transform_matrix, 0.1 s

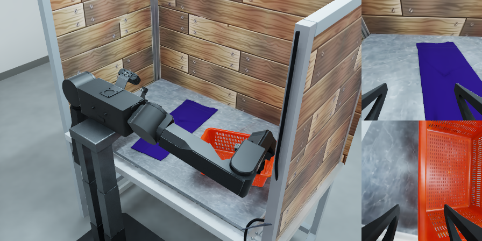R 323 -444 152, 9 46 -88, 88 37 28, 65. L 446 221 132, 94 -1 -33, 0 -100 3, 99. Camera -787 -993 1208, 64 53 -56, 64 -77 0
right matrix: -0.458 0.884 0.089 0.323 0.805 0.370 0.464 -0.444 0.377 0.285 -0.881 0.152; gripper: 0.065
left matrix: 0.330 -0.002 0.944 0.446 0.026 -1.000 -0.011 0.221 0.944 0.028 -0.330 0.132; gripper: 0.099

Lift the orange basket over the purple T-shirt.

right matrix: -0.450 0.889 0.086 0.330 0.802 0.360 0.477 -0.440 0.393 0.284 -0.875 0.125
left matrix: 0.329 -0.002 0.944 0.446 0.025 -1.000 -0.011 0.221 0.944 0.027 -0.329 0.132
